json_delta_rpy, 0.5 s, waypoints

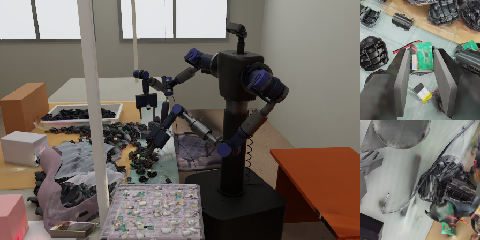R 412 -466 117, -1 2 -100, 100 1 -1, 90. L 578 127 109, 64 8 -77, 13 -99 0, 20. Camera 940 1675 892, -32 -88 -34, -94 34 0

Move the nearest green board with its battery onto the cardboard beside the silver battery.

{"right": {"position": {"x": 0.2, "y": 0.1, "z": 0.2}, "rotation": {"roll": 0.0, "pitch": 0.0, "yaw": -0.1}}, "left": {"position": {"x": -9.6, "y": -202.0, "z": 1.2}, "rotation": {"roll": -0.4, "pitch": -0.5, "yaw": -32.3}, "grip": 0.19}}
